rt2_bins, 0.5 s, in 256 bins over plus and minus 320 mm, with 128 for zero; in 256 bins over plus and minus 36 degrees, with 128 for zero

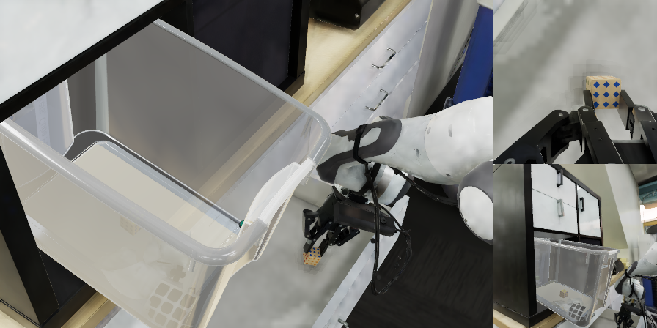R 627 -326 -250, 25 36 -90, 73 54 42, 29. Camera 306 468 784, 39 -62 -68, -85 -53 0

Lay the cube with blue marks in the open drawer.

0 128 128 127 128 129 128 254
